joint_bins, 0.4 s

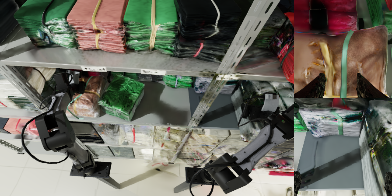R joints -53 68 75 -55 -40 -36, 265 -477 307, 83 -1 -56, -2 -100 -1, 94. L joints 23 94 66 -12 20 16, 449 433 178, 80 -5 -60, -6 -100 0, 38. Camera -147 1 954, 55 3 -83, 6 -100 1

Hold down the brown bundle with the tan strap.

128 128 128 128 128 128 255 128 131 122 136 128 129 102
